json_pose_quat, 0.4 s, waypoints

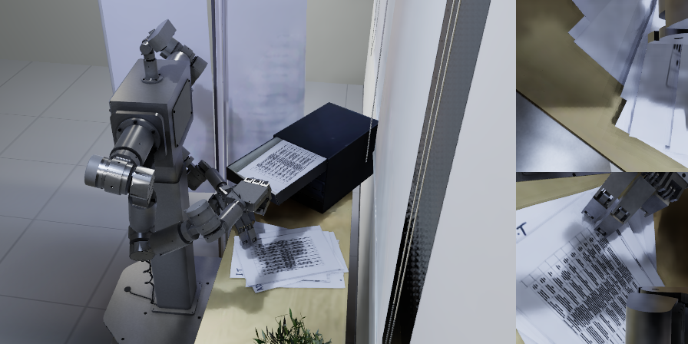R 307 -123 230, -13 22 -97, -77 -63 -4, 121, tips -60 -30 152, -101 -167 147, -76 -187 143, -6 -90 64. L 246 -12 36, -10 -5 -99, 88 -46 -7, 95, tips -60 62 142, -80 167 130, -61 197 128, -11 105 32. Camera 491 -1561 1374, -8 82 -56, 99 10 0
{"right": {"position": [0.307, -0.123, 0.230], "rotation": [0.073, -0.897, 0.422, 0.107], "gripper": 0.121, "thumb": [-0.060, -0.030, 0.152], "index": [-0.101, -0.167, 0.147], "middle": [-0.076, -0.187, 0.143], "ring": [-0.006, -0.090, 0.064]}, "left": {"position": [0.246, -0.012, 0.036], "rotation": [0.007, -0.853, -0.519, 0.057], "gripper": 0.095, "thumb": [-0.060, 0.062, 0.142], "index": [-0.080, 0.167, 0.130], "middle": [-0.061, 0.197, 0.128], "ring": [-0.011, 0.105, 0.032]}}

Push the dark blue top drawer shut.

{"right": {"position": [0.312, -0.116, 0.230], "rotation": [0.075, -0.900, 0.418, 0.101], "gripper": 0.124, "thumb": [-0.060, -0.030, 0.151]}, "left": {"position": [0.246, -0.012, 0.037], "rotation": [0.008, -0.856, -0.513, 0.060], "gripper": 0.096, "middle": [-0.060, 0.196, 0.128]}}
